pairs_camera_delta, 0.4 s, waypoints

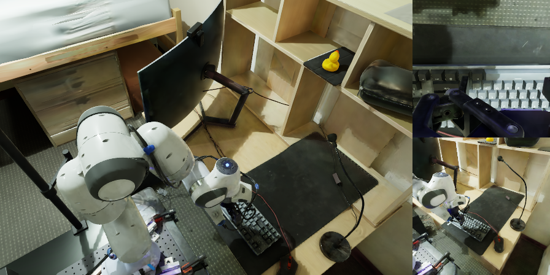R 86 307 1102, 6 64 77, -55 -62 56, 88. Camera 1139, 0 -66 -75

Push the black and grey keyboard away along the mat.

position x=-6 y=+71 z=+59 rotation rx=+6.5 ry=+7.1 rz=-6.8
